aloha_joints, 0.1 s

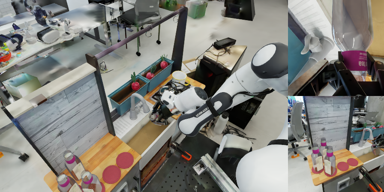R joints -73 68 32 -115 -57 191 -70, 562 -225 85, 58 22 -78, -77 47 -43, 40. Camera 153 295 919, 48 -52 -71, -74 -68 0
[-1.281, 1.192, 0.558, -2.010, -0.998, 3.326, -1.225, 0.45]

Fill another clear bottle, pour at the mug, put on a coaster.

[-1.217, 1.219, 0.543, -1.938, -0.941, 3.306, -1.186, 0.00]
